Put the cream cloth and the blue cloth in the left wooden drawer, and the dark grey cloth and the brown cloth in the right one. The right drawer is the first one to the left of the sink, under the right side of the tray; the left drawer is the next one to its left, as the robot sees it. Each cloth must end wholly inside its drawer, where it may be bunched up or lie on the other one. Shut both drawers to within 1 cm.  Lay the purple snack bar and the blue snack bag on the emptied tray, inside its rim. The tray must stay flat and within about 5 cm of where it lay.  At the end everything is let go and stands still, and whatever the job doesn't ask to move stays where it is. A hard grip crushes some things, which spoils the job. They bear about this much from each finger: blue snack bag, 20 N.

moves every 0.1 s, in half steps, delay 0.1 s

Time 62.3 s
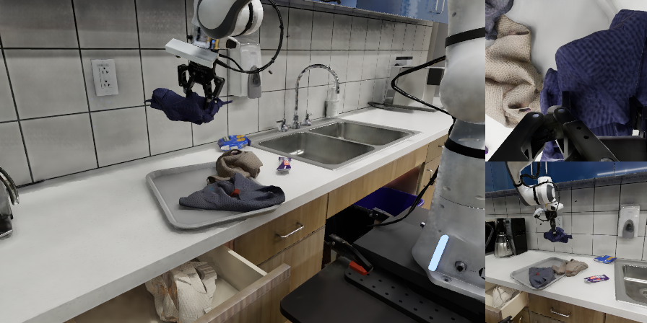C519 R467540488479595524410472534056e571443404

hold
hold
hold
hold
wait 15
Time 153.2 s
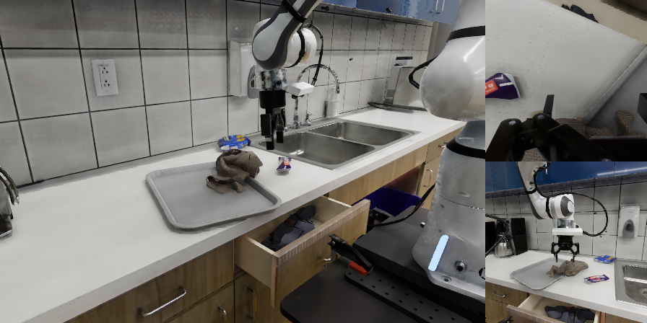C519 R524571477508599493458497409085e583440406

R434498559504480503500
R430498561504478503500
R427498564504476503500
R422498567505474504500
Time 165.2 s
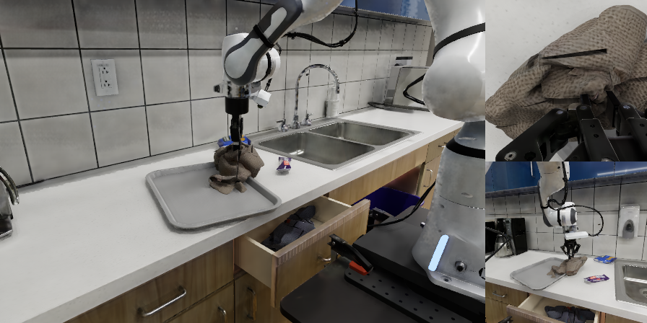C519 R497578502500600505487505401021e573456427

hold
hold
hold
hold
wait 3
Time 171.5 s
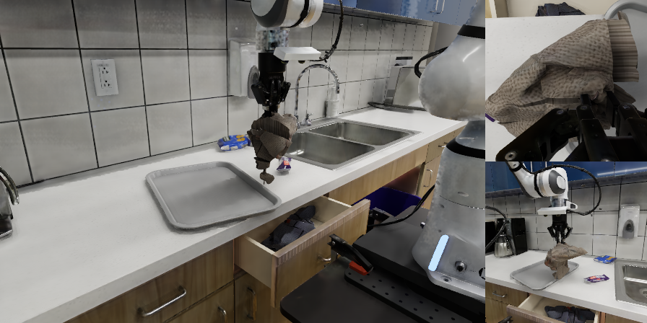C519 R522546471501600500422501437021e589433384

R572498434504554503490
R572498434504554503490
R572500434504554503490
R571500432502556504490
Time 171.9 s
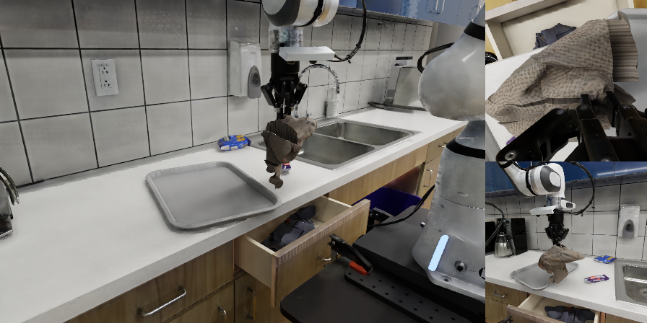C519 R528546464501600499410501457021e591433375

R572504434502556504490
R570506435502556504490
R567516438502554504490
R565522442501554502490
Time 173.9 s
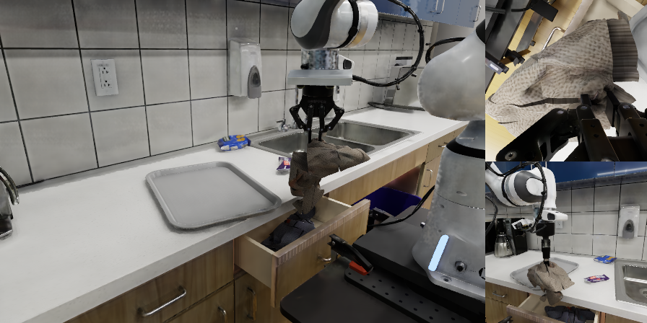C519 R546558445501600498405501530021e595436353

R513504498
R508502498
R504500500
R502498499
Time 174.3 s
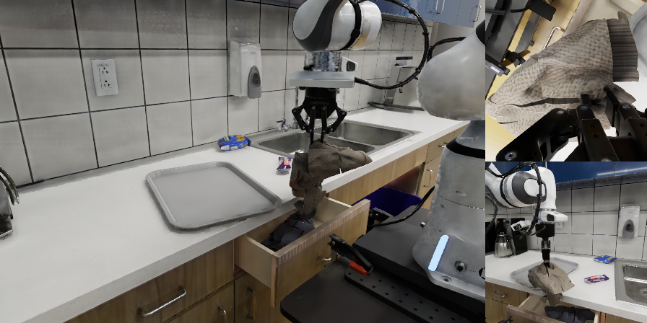C519 R548559445500600500406500533020e594436351

hold
hold
hold
hold
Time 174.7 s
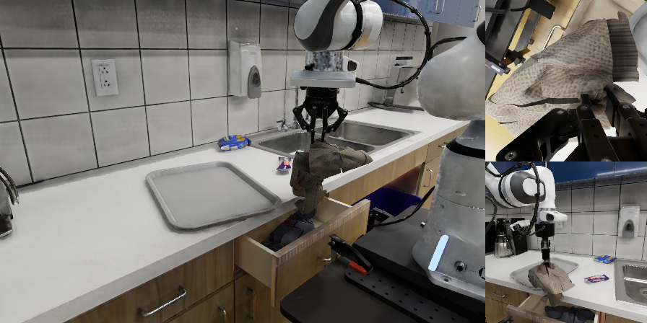C519 R548559445500600501406500533020e595437350

hold
hold
hold
R502530495498496501490
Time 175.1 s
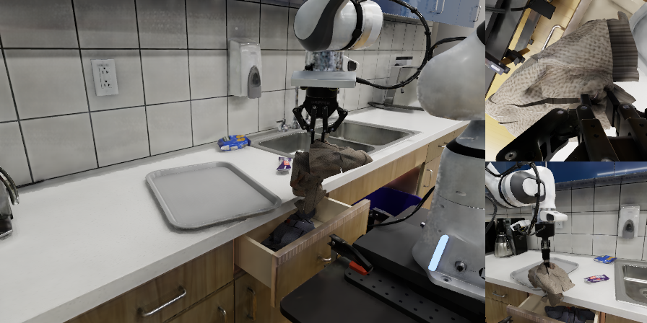C519 R548559445500600501405500532020e594437350

R505560488498494501490
R505560488498494501490
R504576487497490499490
R503582487495488498490
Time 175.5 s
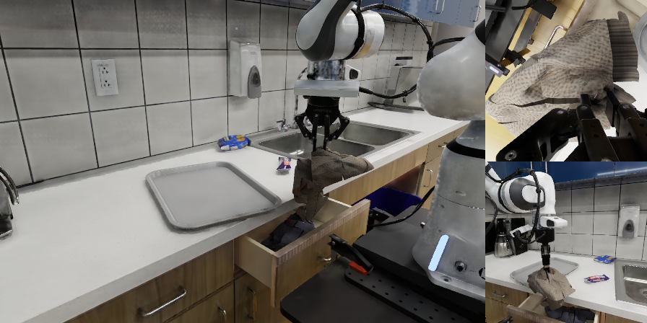C519 R549564444500600501405500530020e594436352

R499586494491478496490
R500588500486470494490
R500586509484464490490
R497584515481462489490
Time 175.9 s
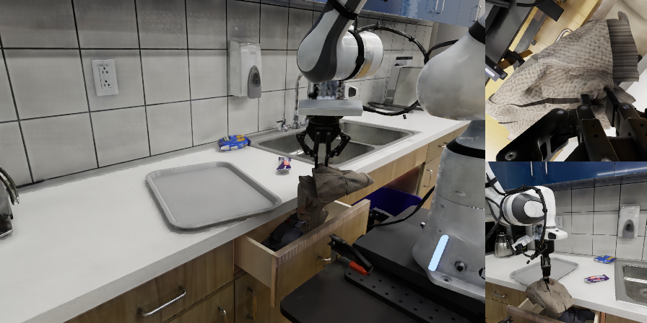C519 R551576442502600497402503519020e591434365

R489580522479462490490
R484578526480462492490
R482574530479460495490
R482570530478460496490
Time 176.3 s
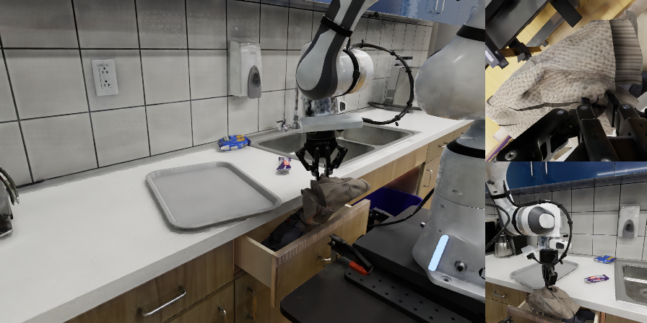C519 R553585443509599491400509502020e588433381

R482568530479460498490
R485566532480462497490
R488566538490464503490
R489564539500468509490
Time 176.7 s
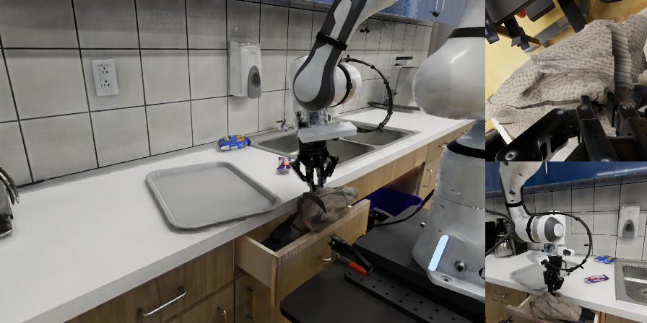C519 R551593447513598486402510481020e588437400

R490564541508470516490
R490564537515470520490
R494562528520470521490
R494562519524470524490
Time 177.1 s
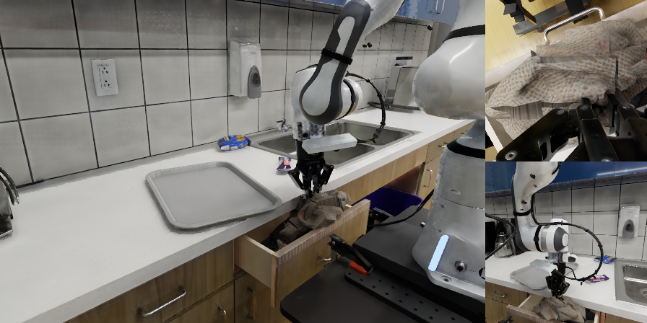C519 R549602453508599491406504465020e588442412

R496560509524472524490
R497560499524476524483
R495562496518480518485
R497566490515484512486e363566527
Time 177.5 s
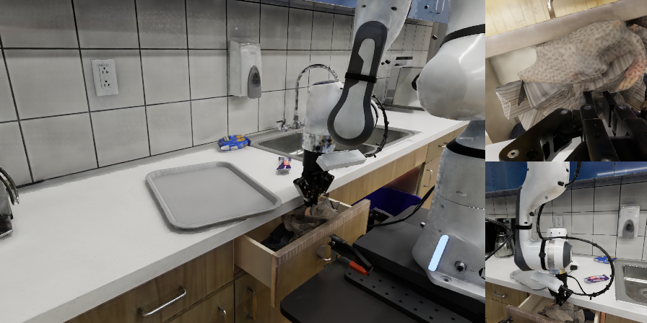C519 R550610457495600505413498452015e585447419

R496568488510486506486
R498566487508486503486
R501558493505488502490
R505544502504490500490
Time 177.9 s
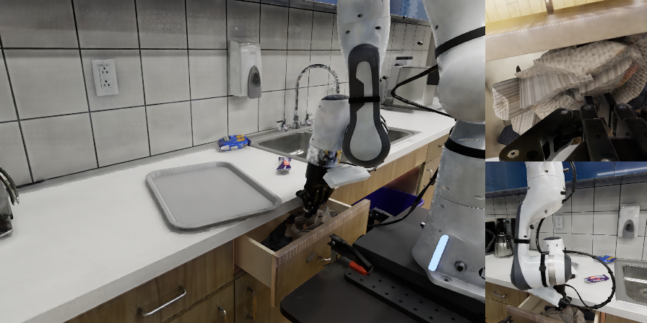C519 R549617455489599510416496446015e570454423

R509538504504492500490e441548512
R508534503504492498490
R507534501504492498490
R506536499504492498490
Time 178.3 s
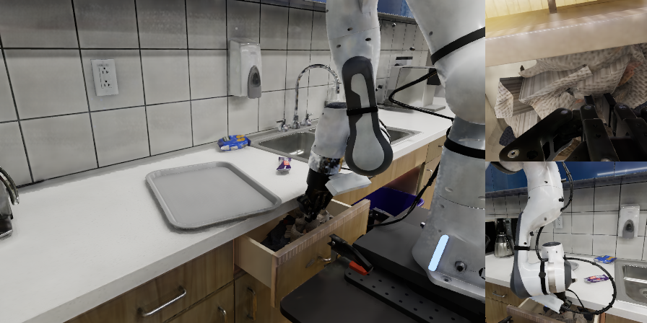C519 R549621456487598512418496443015e563459424

R506536499504490498490
R506538499504490498490
R505534497503492496490
R505528497501494497490e476530510
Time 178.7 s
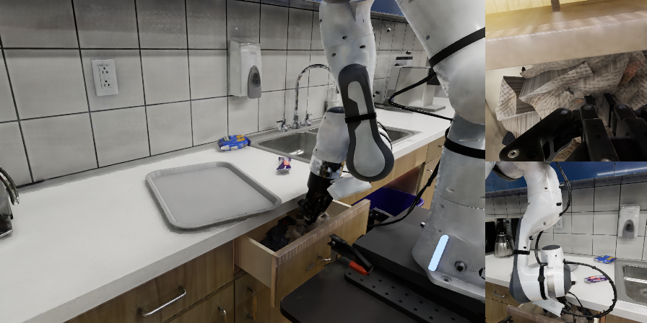C519 R550623456486598513419496442014e559462425

R507524496500494496490e481522507
R506522495498496496490
R504520494
R504520494
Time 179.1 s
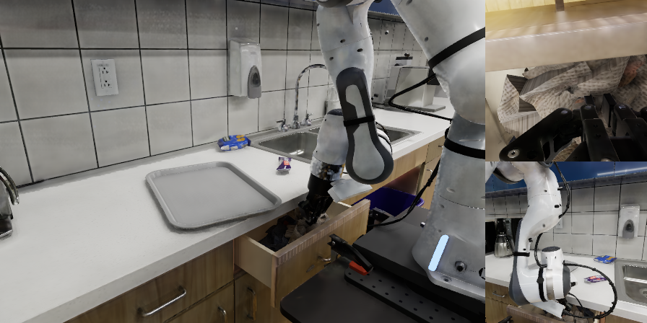C519 R550624457486598514420497440014e558464425

R504518494
R501516493
R501516493
R501514493
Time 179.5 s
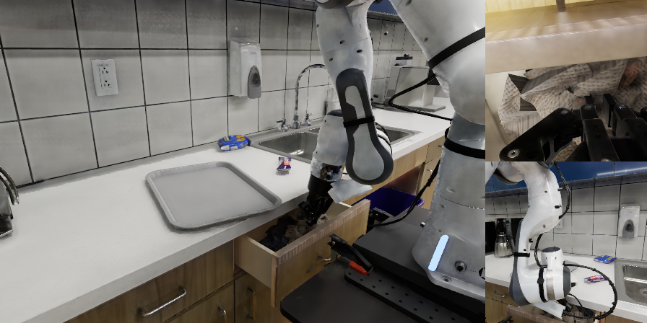C519 R550624457486598514420497440014e558465426

R501514493
R501514493
R501512493
R499512494
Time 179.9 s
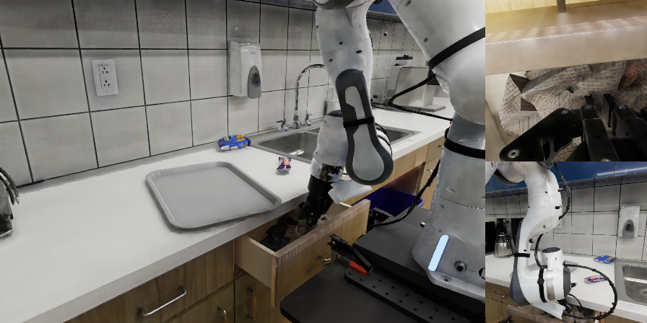C519 R550625457487598514420498440014e557465426

R499510494
R499510494
R499510494
R499510494
R499510494
R499510494
R499510494
R499510494
R499510494
R499510494
R499510494
R499510494
R499510494
R499510494
R499510494
R499510494
R499510494
R499508494
R499508494
R499508494
R499508494
R499508494
R497508495
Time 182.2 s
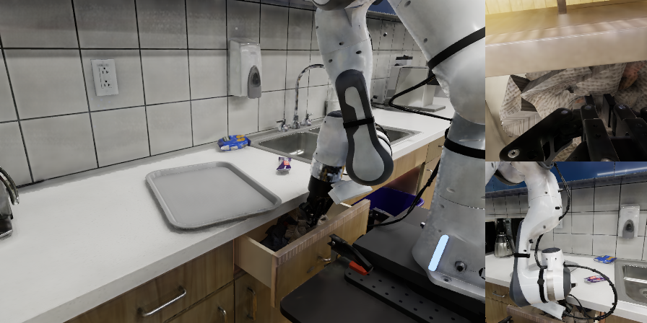C519 R551625457487598514420498440014e557465426

R497508495
R499508494
R499508494
R499508494
R499508494
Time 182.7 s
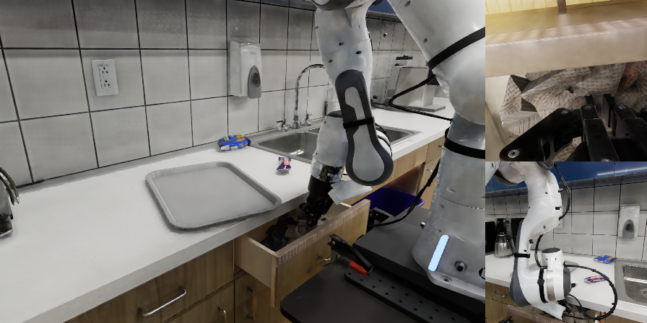C519 R551625457487598514420498440014e557465426

R499508494
R497508495
R497508495
R497508495
R497508495
R497506495
R497506495
R497506495
R499506494
R499506494
R499506494
R497506495
R497506495
R497506495
R499506494
R499506494
R499506494
R498506496
R497506495
R498506496
R498506496
R498506496
R500506496
R500506496
R498506496
R498506496
R498506496
R498506496
R500506496
R498506496
R498506496
R498506496
R498506496
R498506496
R499498494499496498540
R501490493496496497540
R503482492495494496540
R505474493495494494538
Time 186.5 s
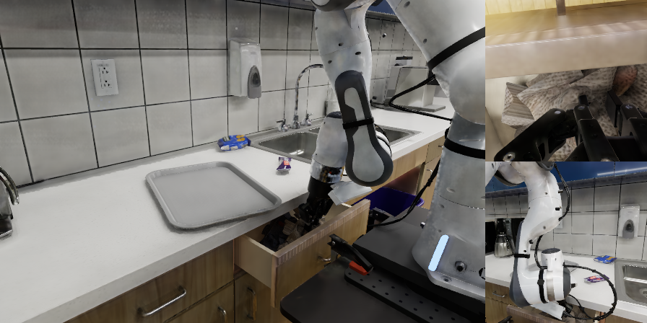C519 R550626456487598513420498439025e557466426

R507456496494494492529
R507440496493494490520
R513412491489492488511
R518390486487490484500
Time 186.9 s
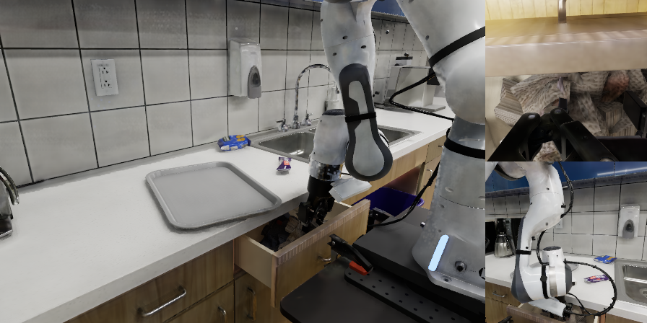C519 R551625453491599508424498435062e563461426

R529374478496496475500e659370407
R544364473507498465500e615372360
R553366450513498455500
R552374431515500454500
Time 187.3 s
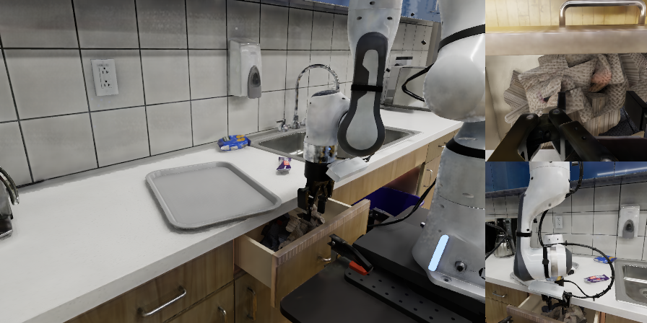C519 R552613452501600503426503433063e582448420

R540406441512504467500
R531434459511504478500
R528460479508506489500
R524476490506506495500
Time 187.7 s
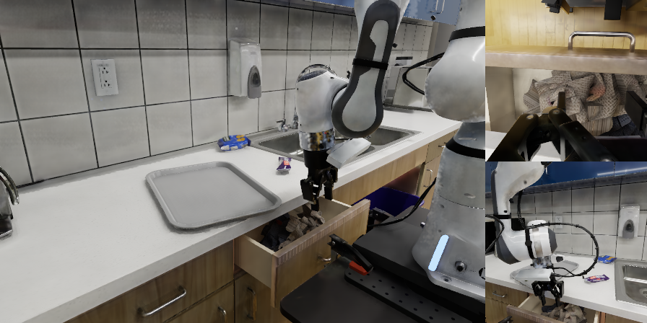C519 R554602445516598507429517432063e585438403

R520484494504506495500
R518486495504506495500
R514486497505506497500
R509486500
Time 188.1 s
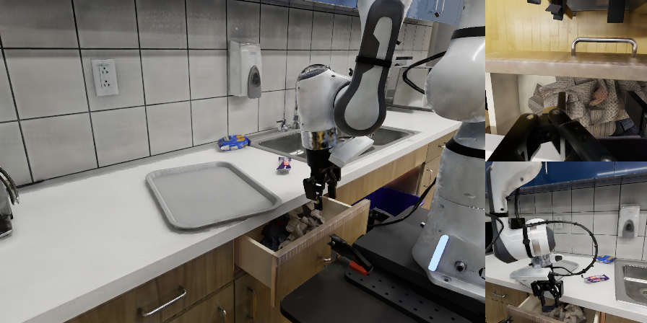C519 R557600444518598508428519433063e586437400

R504490500
R503494501
hold
hold
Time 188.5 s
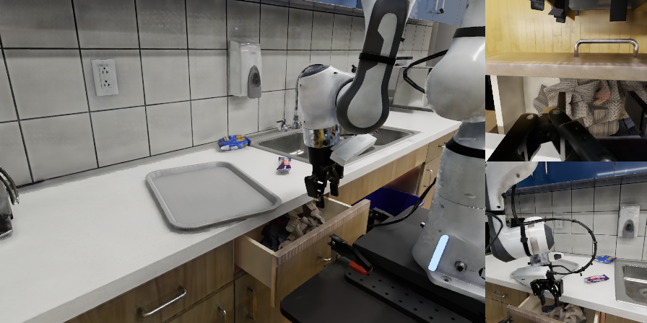C519 R558598443519598510427520435063e587436398

R499504503
R499504503
R498504501
R498504501
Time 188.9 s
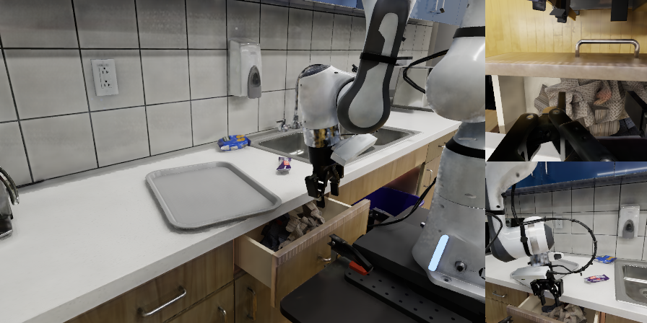C519 R558598444519598510427521435063e587436397

R498504501
R498504501
R496504502
R496504502
R496504502
R496504502
R496504502
R496502502
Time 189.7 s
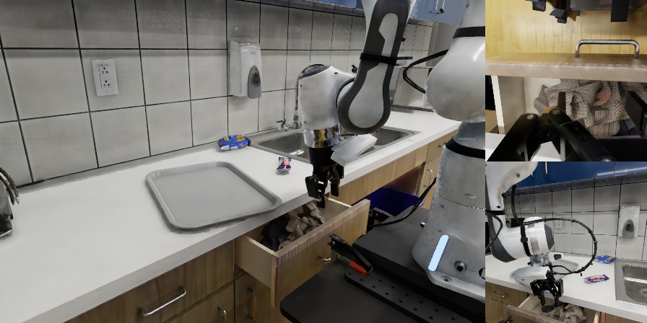C519 R558598443519598510427521434063e587436398

hold
hold
hold
hold
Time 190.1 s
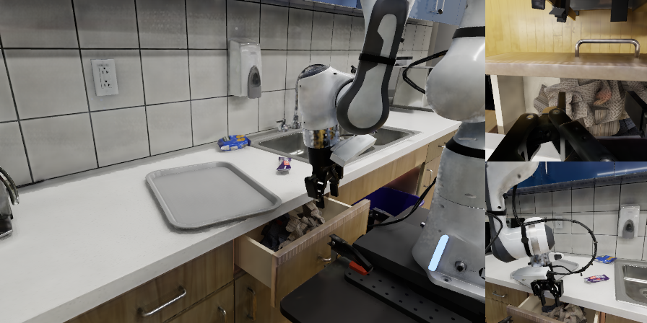C519 R558599444519598510427521434063e586437398

hold
R514502475511498495460
R531504450521498489460
R538526438524498490460
R541544436520498492460
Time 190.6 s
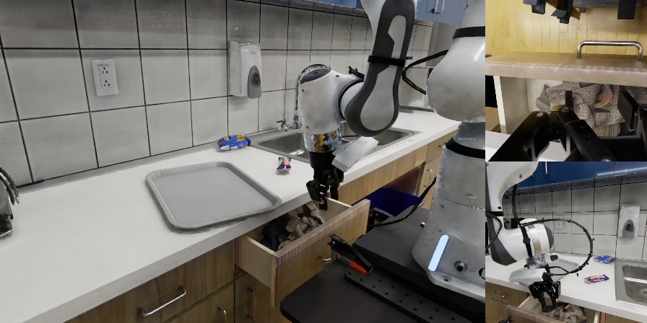C519 R559600441521596516429526435045e586437399

R535566455516498496460
R527584473512500501470
R518578486505502502479
R497580511507498505489
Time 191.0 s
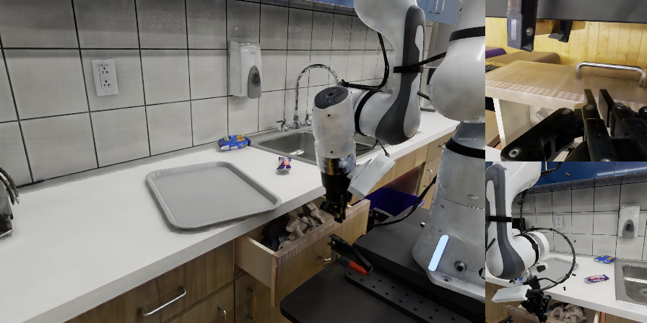C519 R564607434521594526431534436007e582440405

R479580529514496509500
R458566549521492514500
R440552558525490519500
R440534549520490517500
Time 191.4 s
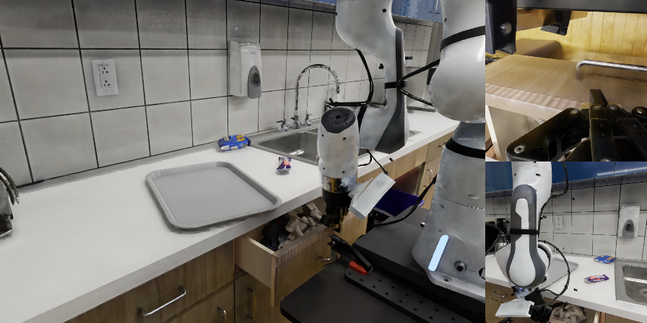C519 R563617438517592534431536437000e575447416

R426522561525488519500
R419514573529486521500
R432508560523488519500
R433512557526486520500
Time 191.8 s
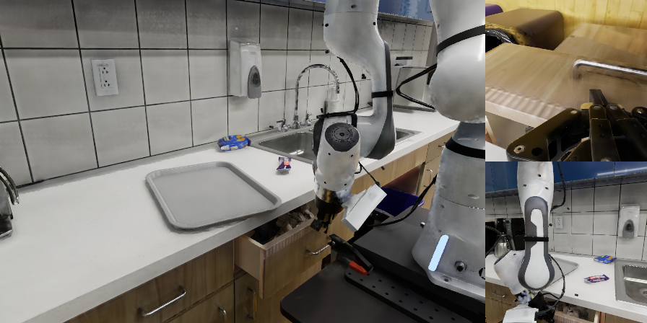C519 R556621446507588546432538438000e571452421

R434516556528484524500
R433520557531484525500
R431522558531484525500
R434522554524486521500
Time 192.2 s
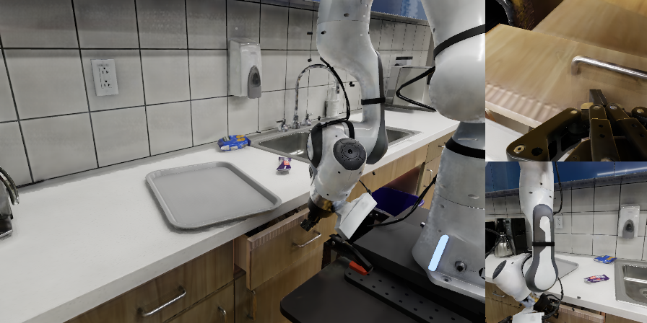C519 R548623455493580560433540438000e568456424

R440520549518490518500
R449516542514492513500
R457512535510494511500
R464508530508496507500
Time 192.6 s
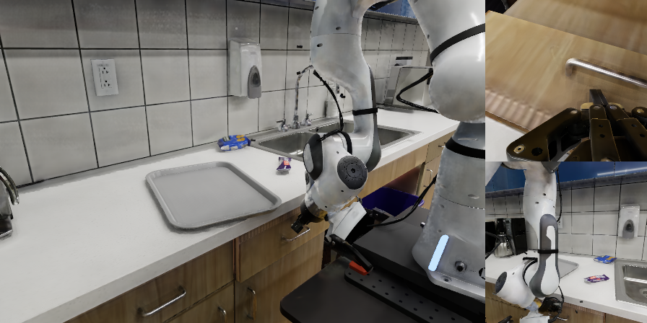C519 R541625461483572567433541438000e565462429

R470506524505496506500
R477504516505498504500
R479502515505498504500
R480502515505498504500
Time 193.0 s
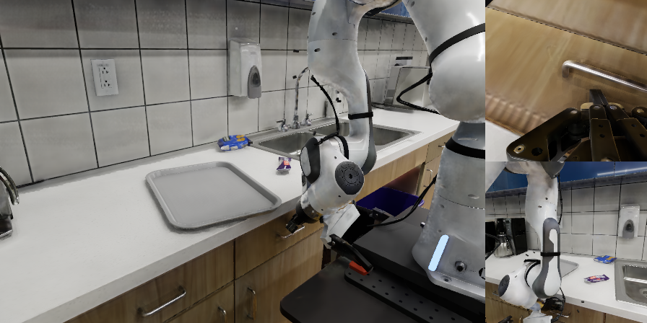C519 R538626465479570569432540438000e564464430

R480502517505498504500
R479502520505496504500e493510504
R475500522505496504500e492508502
R478498523505498504500
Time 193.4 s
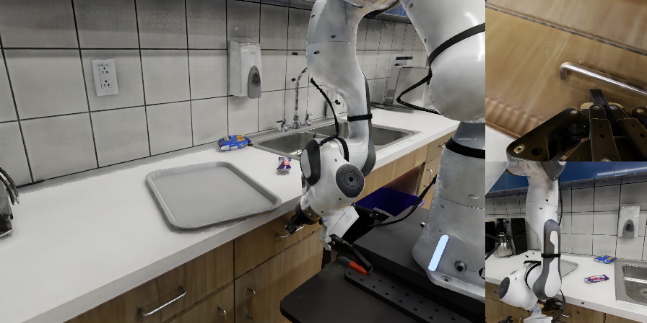C519 R537627465478569569432540438000e564466431

R478496523505498502500
R478494523505498502500
R478494523505498502500
R478494523505498502500
R478494523505498502500
R478494523505498502500
R478494523505498502500
R478494523505498502500
R478494523505498502500
R478494523505498502500
R478494523505498502500
R497480504502500499540
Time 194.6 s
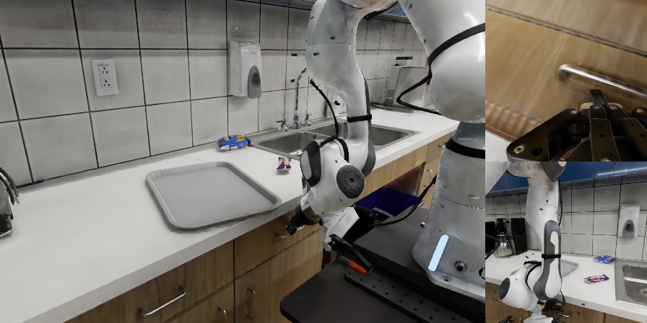C519 R537628465478569569432539438000e564466431

R514466484497502495540
R534452465494504492540
R538452465493506490540
R553432450486510482540
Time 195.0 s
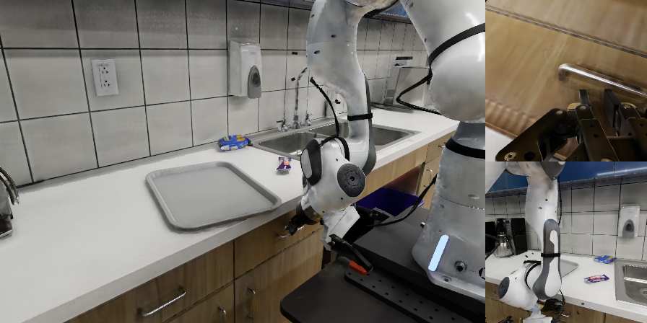C519 R538626463478570568432539438026e564464430

R562416441479514477536
R556400447473516469526
R547388456471518465517
R536382470468518465509
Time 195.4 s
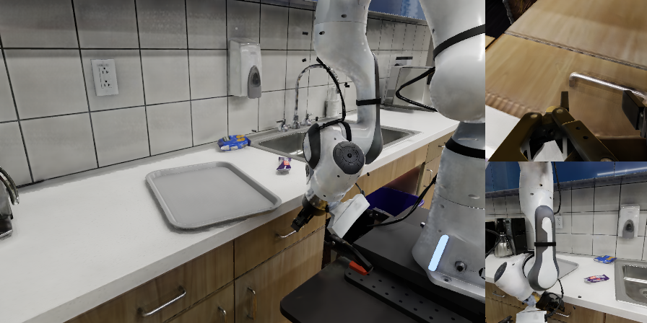C519 R545619457492579561431539439062e568455422

R529384478467516465500
R523390488467512470500
R521398496468506476500
R518402504465502480500
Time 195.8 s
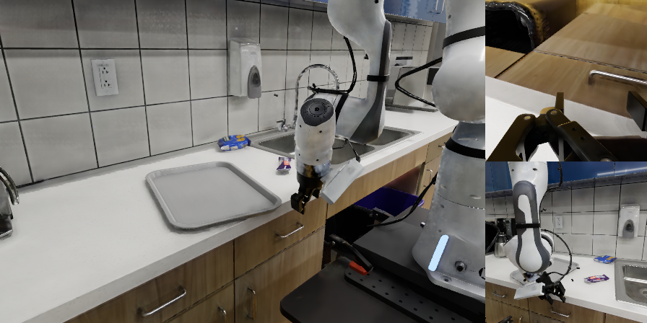C519 R548605457512587548432542441067e576444410

R516404510466500482500
R513404520465500484500
R512402528463500485500
R514406549466504486500
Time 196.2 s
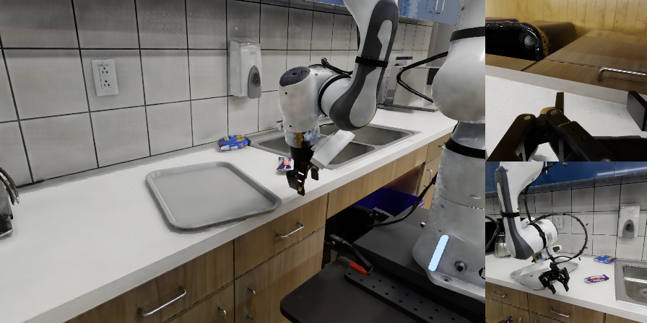C519 R548593461522592532433539437067e582438401

R508410563467508488500
R500430574475520499500
R493450578482530509500
R489470580488538515500
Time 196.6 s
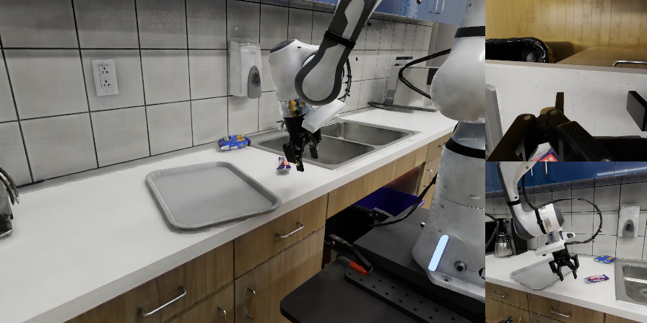C519 R549580472527594518428533439067e586436397

R488486582490540516500
R491498561490530512500
R489502566490530512500
R486500570491534514500
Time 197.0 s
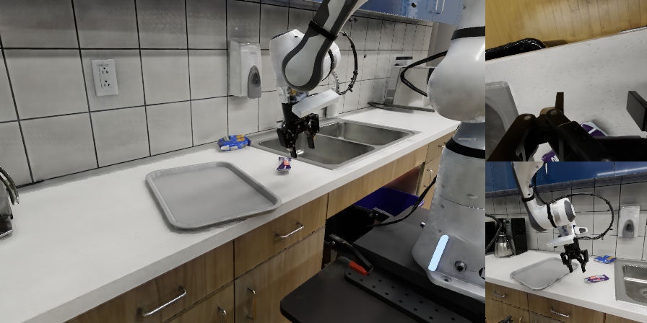C519 R547576484523597512415526454067e585438401

R487498558492528511500
R487496567492532511500
R486496573491538514500
R485498559493532513500
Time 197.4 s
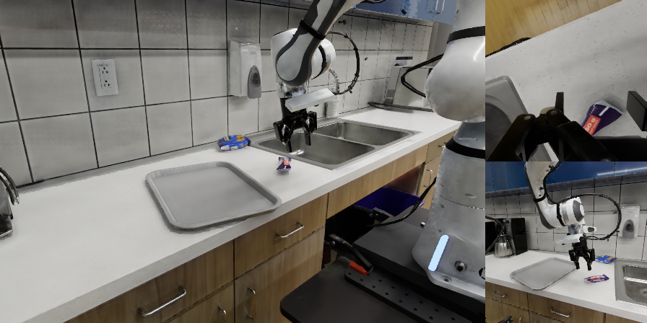C519 R546575494518598508408520467067e584440408

R485498566494534514500
R483498572492540515500
R485498557493532513500
R483496563491532514500
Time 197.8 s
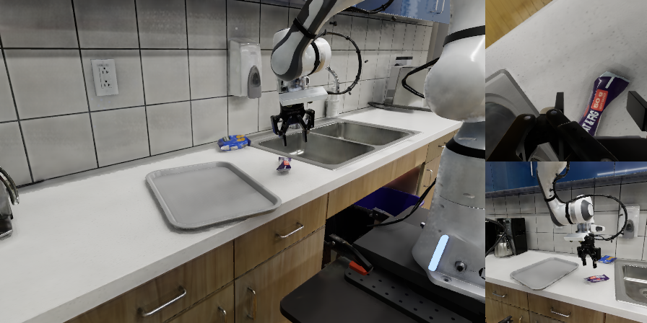C519 R544574504512599505402513484067e583444414

R482498561491532514500
R481496559492532515500
R484498544494524510500
R487500536494520510500
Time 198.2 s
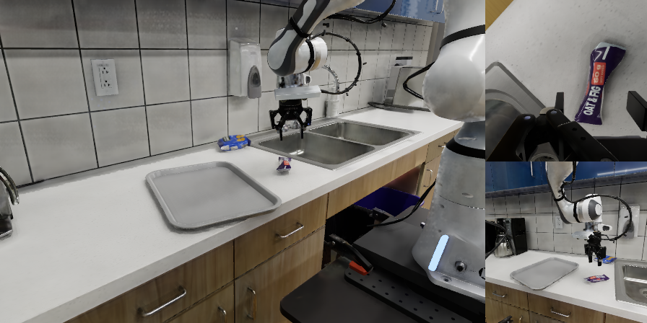C519 R543573514507600503400507499067e582447419

R485500528494518510500
R486498525494518510500
R487496523493516508500
R489496519493514508500
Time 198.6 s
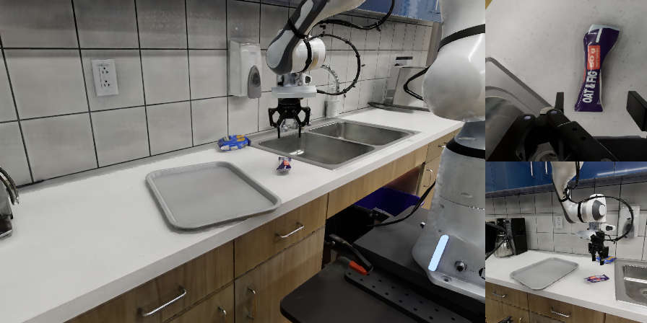C519 R542573519505600503400504507067e582449422

R489498517493512508500
R490498516493512508500
R489498514493512508500
R490498512493510508500
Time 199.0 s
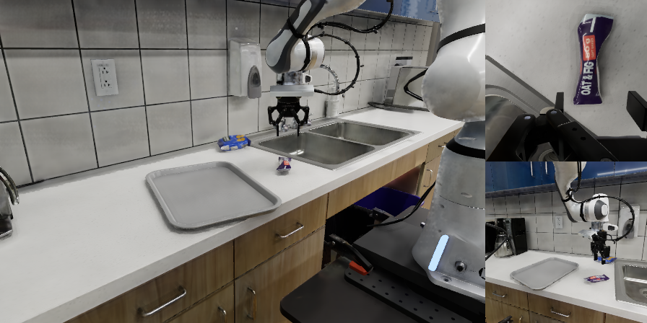C519 R541573522503600503401503513067e581451424

R491498505492508506500
R491500500492504506500e492506506
R492500497494502505500
R491500496494502505500
